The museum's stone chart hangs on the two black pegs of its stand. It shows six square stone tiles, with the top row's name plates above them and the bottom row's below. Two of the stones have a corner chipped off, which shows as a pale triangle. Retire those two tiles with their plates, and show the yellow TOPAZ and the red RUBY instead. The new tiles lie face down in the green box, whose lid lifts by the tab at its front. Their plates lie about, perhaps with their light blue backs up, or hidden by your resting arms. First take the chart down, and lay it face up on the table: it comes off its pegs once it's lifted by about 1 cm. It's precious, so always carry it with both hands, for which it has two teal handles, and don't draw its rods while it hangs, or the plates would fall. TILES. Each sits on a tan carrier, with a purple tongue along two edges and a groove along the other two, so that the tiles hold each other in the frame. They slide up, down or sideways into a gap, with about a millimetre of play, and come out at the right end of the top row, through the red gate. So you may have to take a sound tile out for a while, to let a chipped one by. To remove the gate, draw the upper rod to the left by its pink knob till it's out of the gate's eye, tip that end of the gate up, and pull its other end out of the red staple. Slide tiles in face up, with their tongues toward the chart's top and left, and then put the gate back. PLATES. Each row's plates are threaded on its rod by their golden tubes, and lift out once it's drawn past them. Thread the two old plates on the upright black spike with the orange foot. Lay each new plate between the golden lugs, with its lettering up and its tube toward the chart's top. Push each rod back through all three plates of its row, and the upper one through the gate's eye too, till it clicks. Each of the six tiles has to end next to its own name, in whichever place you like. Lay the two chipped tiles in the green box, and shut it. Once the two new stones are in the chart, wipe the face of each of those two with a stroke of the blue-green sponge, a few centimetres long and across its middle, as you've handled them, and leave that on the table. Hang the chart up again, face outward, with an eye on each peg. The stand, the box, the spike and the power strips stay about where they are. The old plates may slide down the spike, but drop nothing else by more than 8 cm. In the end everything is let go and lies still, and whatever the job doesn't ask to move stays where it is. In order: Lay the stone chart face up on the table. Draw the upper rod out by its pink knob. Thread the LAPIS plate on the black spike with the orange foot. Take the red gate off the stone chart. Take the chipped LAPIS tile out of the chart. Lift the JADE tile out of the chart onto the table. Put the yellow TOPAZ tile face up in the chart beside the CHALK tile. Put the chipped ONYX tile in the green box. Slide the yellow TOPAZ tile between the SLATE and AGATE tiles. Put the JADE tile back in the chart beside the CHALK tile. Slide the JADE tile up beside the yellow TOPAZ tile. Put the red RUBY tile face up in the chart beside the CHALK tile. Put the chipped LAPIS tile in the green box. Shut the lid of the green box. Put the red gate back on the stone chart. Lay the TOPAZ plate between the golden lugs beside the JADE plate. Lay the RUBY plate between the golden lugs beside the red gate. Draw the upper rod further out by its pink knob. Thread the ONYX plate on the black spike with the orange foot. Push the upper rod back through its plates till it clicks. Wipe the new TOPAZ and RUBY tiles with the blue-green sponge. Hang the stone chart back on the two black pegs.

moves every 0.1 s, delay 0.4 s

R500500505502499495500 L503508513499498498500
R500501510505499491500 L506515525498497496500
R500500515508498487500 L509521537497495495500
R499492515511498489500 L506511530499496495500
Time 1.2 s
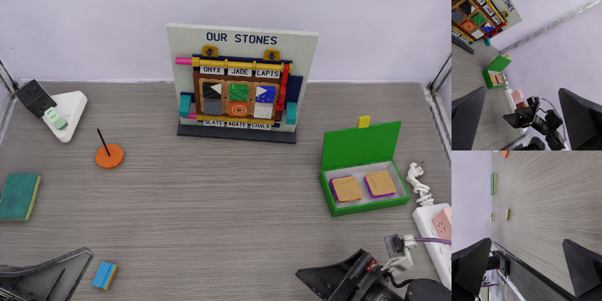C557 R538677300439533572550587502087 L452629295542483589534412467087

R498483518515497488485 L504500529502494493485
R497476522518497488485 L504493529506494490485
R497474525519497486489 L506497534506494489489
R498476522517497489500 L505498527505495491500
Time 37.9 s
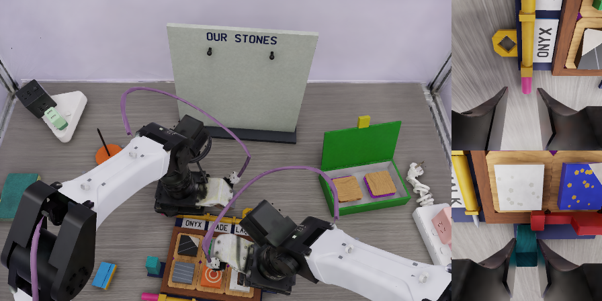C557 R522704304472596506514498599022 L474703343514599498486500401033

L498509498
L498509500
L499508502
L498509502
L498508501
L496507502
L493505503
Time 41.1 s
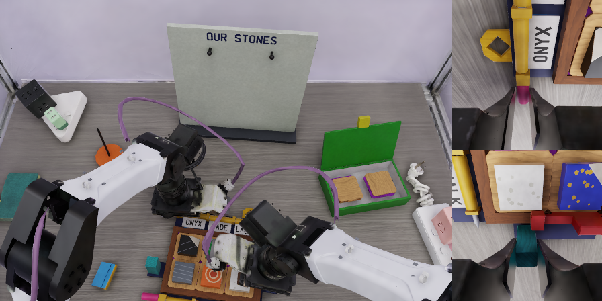C557 R522704304472596506514498599022 L471709343515599498486500401013

L467499505502501504490
L471499505502501504490
L478498504502500504490
L479498503502500504490
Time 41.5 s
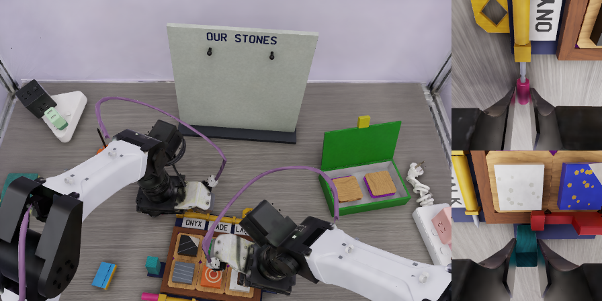C557 R522704304472596506514498599022 L461709344517599497487499401014

L479498503502500504490
L477498504502500504490
L476498504502500504490
L478498503502500505490
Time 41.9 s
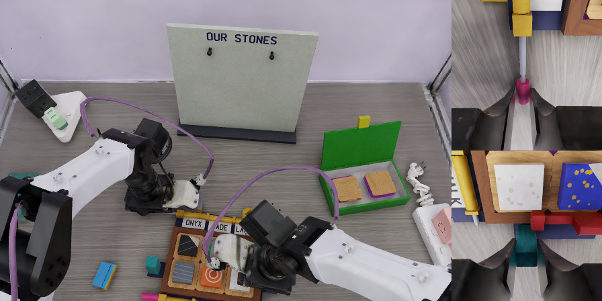C557 R522704304472596506514498599022 L458709344517598497486499401014

L477498504502500505490
L479498503502500505490
L482498503502500505490
L484498503502500505490
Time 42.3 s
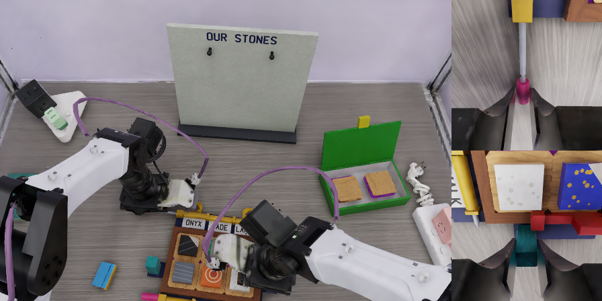C557 R522704304472596506514498599022 L455709345517598497486499401014

L484498503502500505490
L485498502502500504490
L485498502502500504490
L486498502502500504490
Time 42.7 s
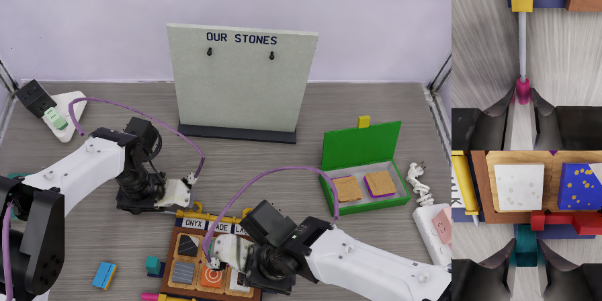C557 R522704304472596506514498599022 L453709345518598497486499401014

L492498502502500504490
hold
L502499500
L503499500
L503499500
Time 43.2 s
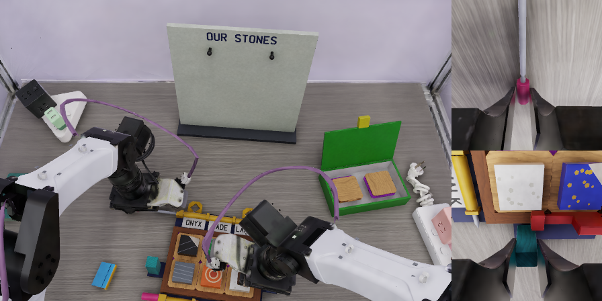C557 R522704304472596506514498599022 L449709346515599498486500401014

L502500500
L503500500
L503500500
L503500500
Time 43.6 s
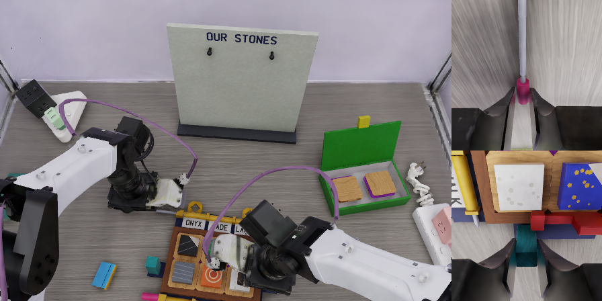C557 R522704304472596506514498599022 L448708346513599498486500401014

L503500500
L503500500
L502500500
R500500500500500500518 L502500500500500498514
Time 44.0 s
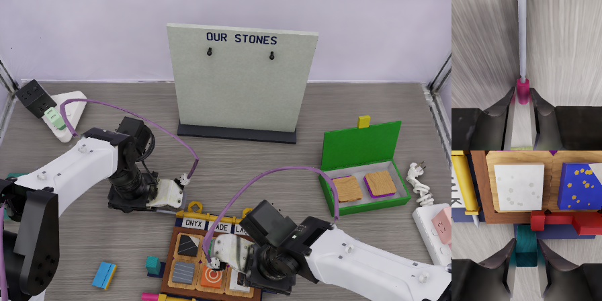C557 R522704304472596506514498599022 L448708346512599499486501401013

R500500500500500500518 L502500500500500499514
R500500500500500500517 L502500500500500499513
R500498504 L502500499
R501497507 L502500498
R501497507 L502500497
R501497507 L502500497
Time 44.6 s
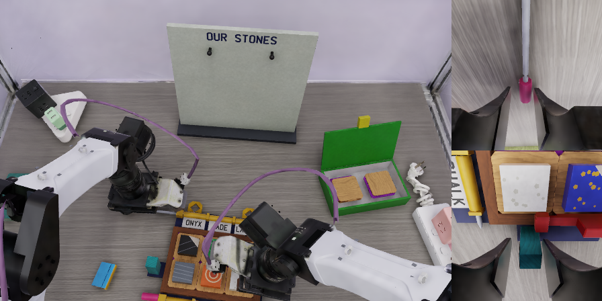C557 R521705303471596504513500599039 L448708347512599501487502401026

R501484506 L502490497
R501472506 L501481497
R501463505 L502474497
R503460502 L502467500
R505463499 L503468502
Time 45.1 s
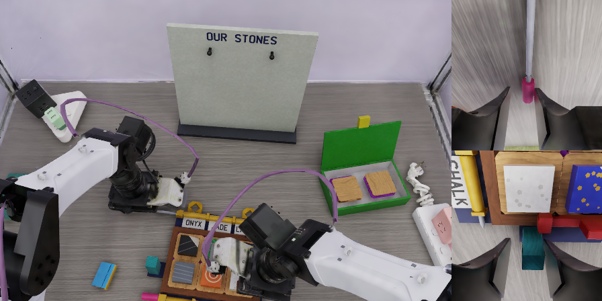C557 R521705303471596504513500599039 L448708347512599501487502401026

R507469497 L503473501
R520472499 L517479497
R532473501 L531482494
R535474501 L536484494499500498500
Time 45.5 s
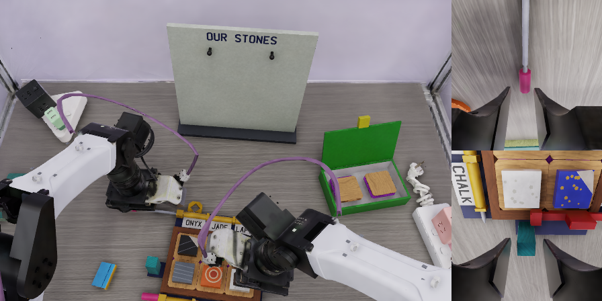C557 R520696305470595505513499599039 L448702347512599500487502401026

R538471502 L540488494
R538471499 L538493494498498498500
R541471498 L540497494497497498500
R530476497 L530501495497497498500
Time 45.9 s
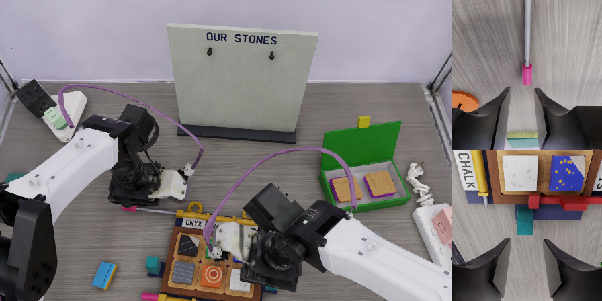C557 R526690306471596506515498599039 L455697346513599501484503401026

R531475497499497500500 L532507493496497499500
R531475495499496500500 L533509492495497499500
R537472496499496500500 L540508494496497499500
R530476496 L533507496496498499500
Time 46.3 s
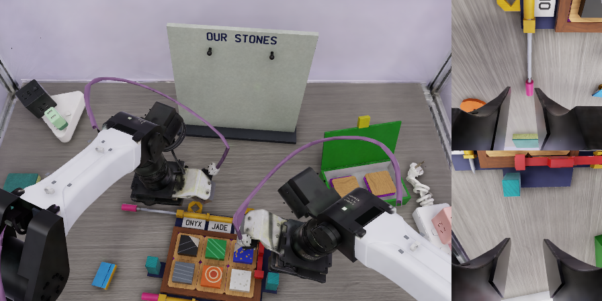C557 R538683308472596507517497599039 L467693345515599503484505401026

R528476495499497501500 L535507494496498499500
R528478493498496501500 L535508494496497499500
R530477494497497501500 L539508494496497499500
R530477495498498501500 L543509493496498500500
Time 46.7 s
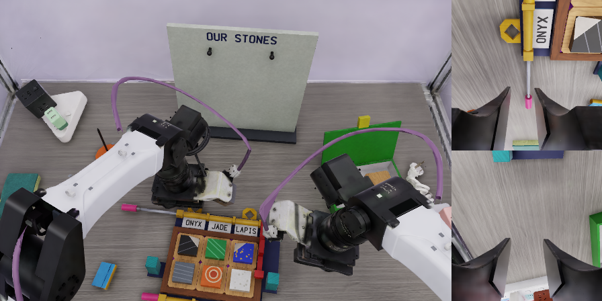C557 R548677310473596508517496599039 L477694343515599502484505401026

R524478493498497501500 L546510491496498500500
R519482491498496502500 L541510491496498500500
R511486490498496502500 L540511491496497500500
R504491490498497502500 L538511491496497500500
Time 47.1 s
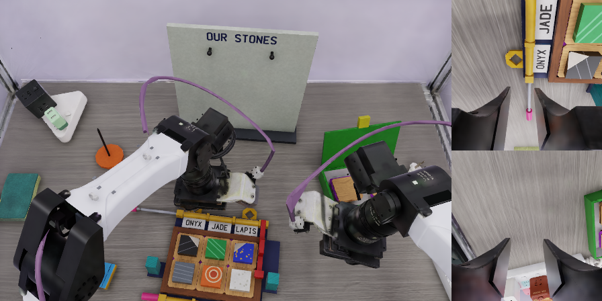C557 R557672311473596508517497599039 L488694342516599502485504401026

R500493491499498502500 L534511493496497500500
R498493492 L530513493496497501500
R498493493 L524514493496497502500
R498493493 L519514494496497502500
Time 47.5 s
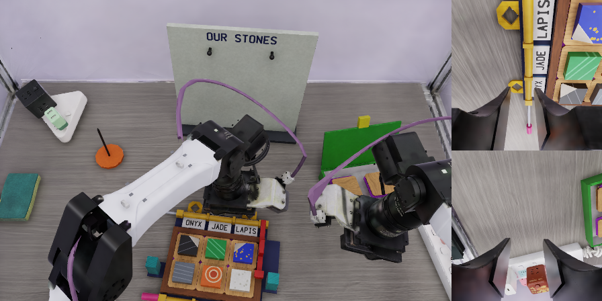C557 R562669311473596506515497599039 L502695340518598502484504401026

R498494494 L515514494496498502500
R499496496 L510513495496498502500
R499498498 L505514497497499501500
L502516497497499501500
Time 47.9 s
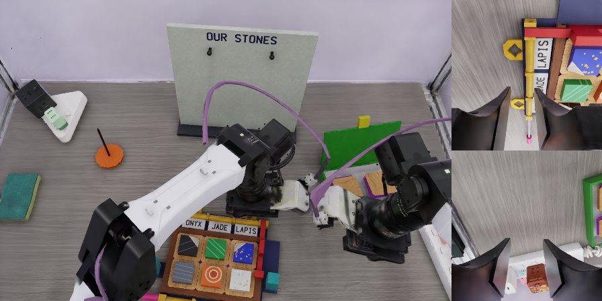C557 R562668310473596506514498599039 L512696339519598501485504401026

L501518498497499501500
L501520497497499501500
L502520499
L502520499
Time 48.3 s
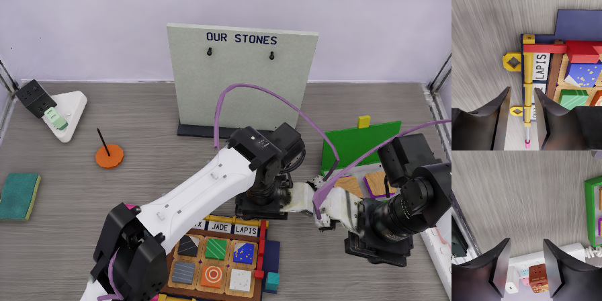C557 R562667308471596506513498599039 L514697338518598500486503401026

L504516500
L504512501
L504511501
L503511500
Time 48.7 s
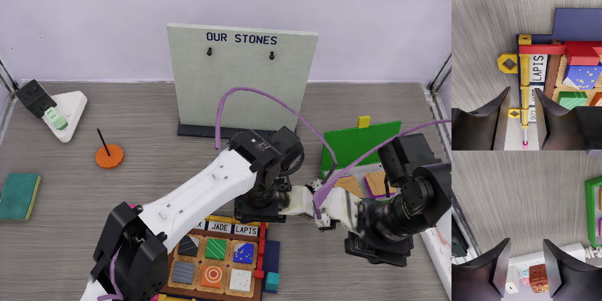C557 R561667308471596506513498599039 L513700337516599499486501401026

L503511500
L503511499
L501510499
L501508499
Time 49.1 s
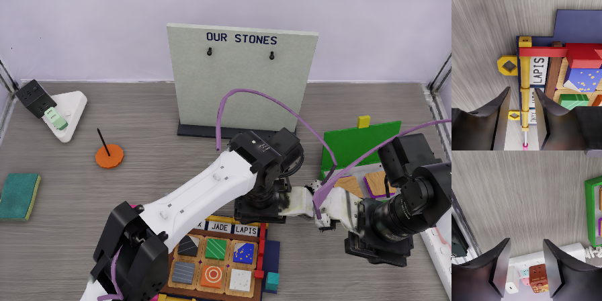C557 R561667308471596506513498599039 L514701337517599499486502401026

L500504499
hold
hold
hold
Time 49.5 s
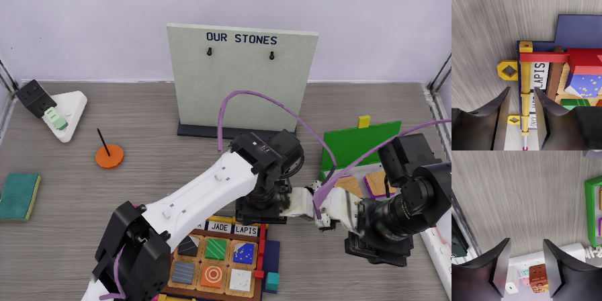C557 R561667308471596506513498599039 L514703337517599498487500401026

hold
L500502499
L500505499
L501506499
L502505500
L504504501
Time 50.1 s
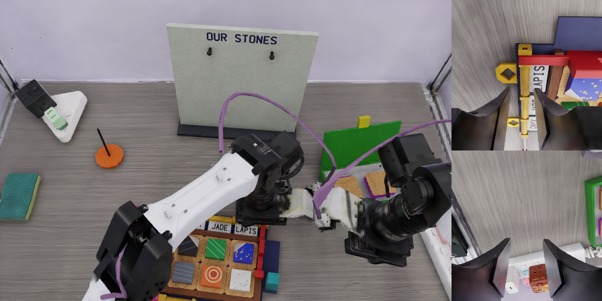C557 R561667308471596506513498599039 L514704337517599498487500401026

L503504501
L503501501
L503499501
L503499501
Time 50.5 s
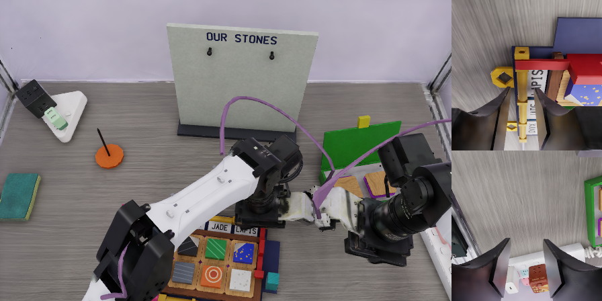C557 R561667309471596506513498599039 L514707336516599497487499401026

L503499501
L503499501
L503499501
L503499501
L502499501
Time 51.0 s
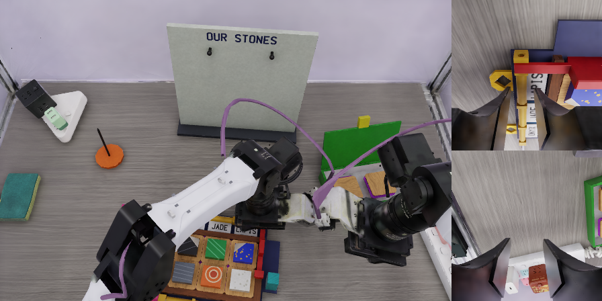C557 R561667309471596506513498599039 L514708336516599497487499401026

L502499501501500500474
L502499501501500500474
L502499502501500500483
L500500502500500500489
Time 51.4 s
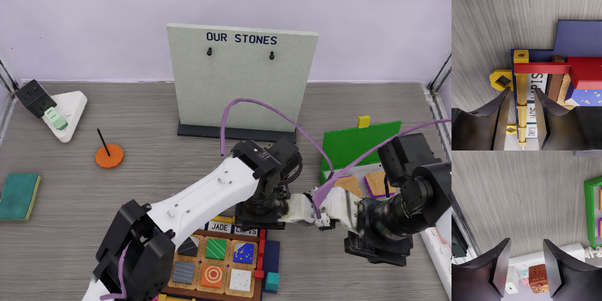C557 R561667309471596506513498599039 L514708336516599497487499401026

L500500501500500500489
L500500501500500500489
L500500501
L500500501
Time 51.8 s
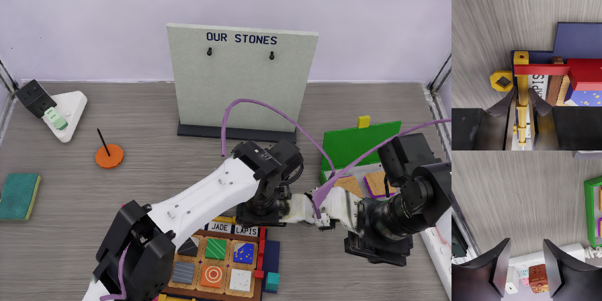C557 R561667309471596506513498599039 L514707336516599498487500401012

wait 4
L500490501
L500481501
L500475501
L500469500
L499471498
L496477495
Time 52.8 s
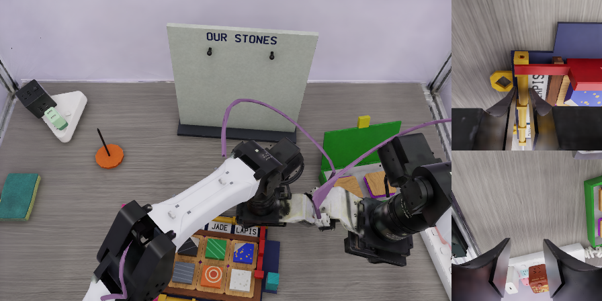C557 R561667309471596506513498599039 L514706337516599497487499401012

L481486496499497499490
L470490499501493495490
L460486506505490489490
L464465521512486480490
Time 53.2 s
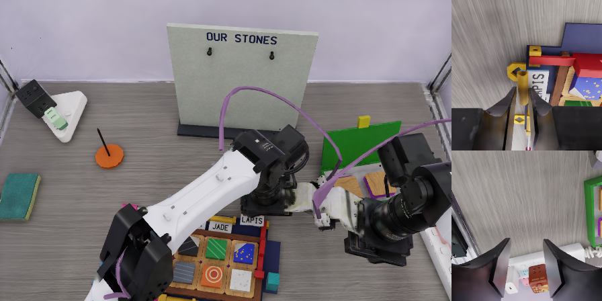C557 R561667309471596506513498599039 L518698340521598503487506401012

L470451536519484474490
L473453538520484473490
R493504502499508500500 L473462532518486474490
R485509505498516500500 L472470528516487476490
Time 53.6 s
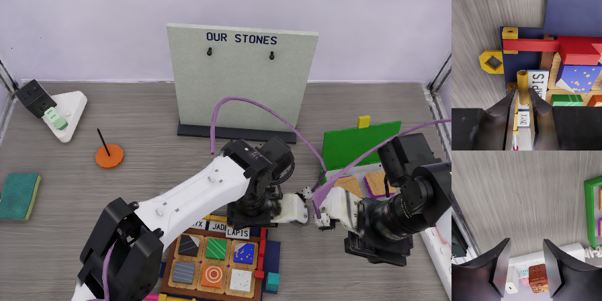C557 R561667309471596506513498599039 L506703335520598499493501400012

R478513507498523499487 L471472527516487476490
R474516508497527499487 L470468528517486476490
R475519508497531499491 L470465527517486475490
R476521507497533500500 L470463527518486475490
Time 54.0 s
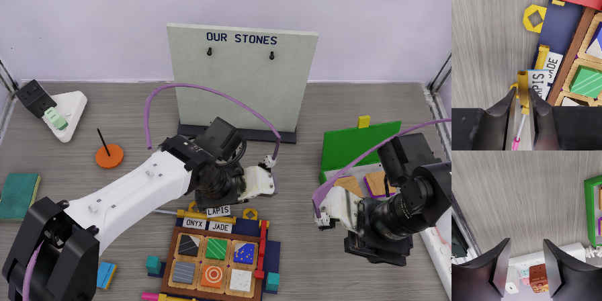C557 R561667309472596507517498598039 L495694344539590519510516402012

R477522506497534500500 L469463527518487475490
R476521507497534500500 L468464526518487476490
R476520508497534500500 L468464525518487476490
R476521508497533499500 L468463524518487476490
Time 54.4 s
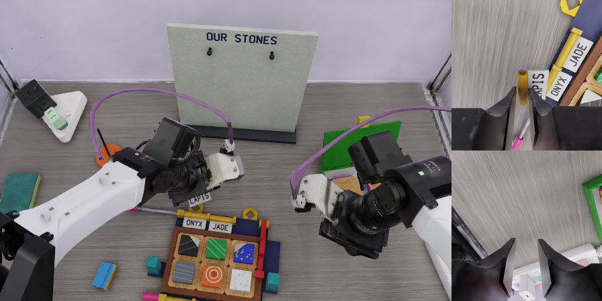C557 R552671312476596512542500591026 L483689352552576538531524408012

R476520508498533499500 L468462524518487476490
R475519508498533499500 L467461524519487476490
R475517509499534500500 L466461523519487477490
R474515510500534500500 L465460522519487477490
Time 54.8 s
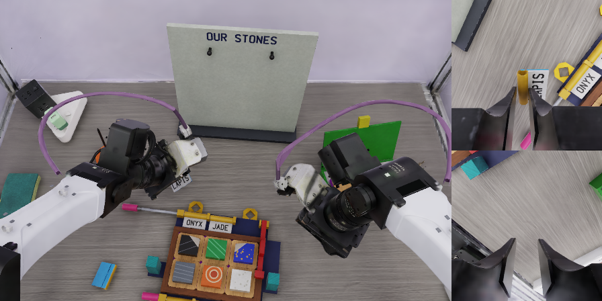C557 R546676314480597514563502578026 L473685357558563553547527416012

R473513512501534500500 L465459521520487477490
R472511514502533500500 L464457521520487477490
R472511515502533500500 L463458519520487478490
R473511514502533500500 L463461519520487478490
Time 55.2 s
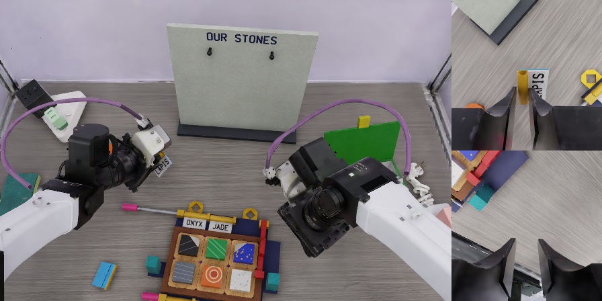C557 R539682315487598514582503557026 L462681364559544568564525428012

R473511513501533500500 L462467518518487478490
R473511512501533500500 L462473517517487478490
R475511511501532500500 L462474515516487479490
R478511509501529499500 L465472512516488481490
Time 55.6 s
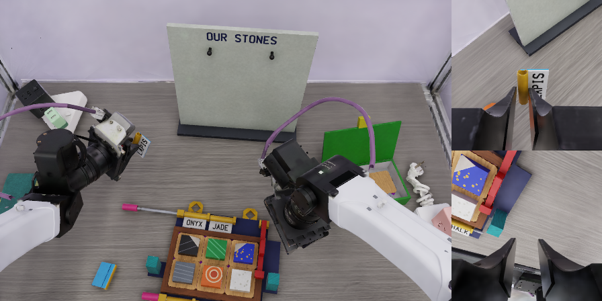C557 R531687318493598516595502532026 L451672371555521581578521442012

R483508507501525499500 L469473508514489484490
R488509506502518499500 L472475506512490486490
R493511504502513498500 L474478505510490488490
R496512502502509498500 L476481504509490490490
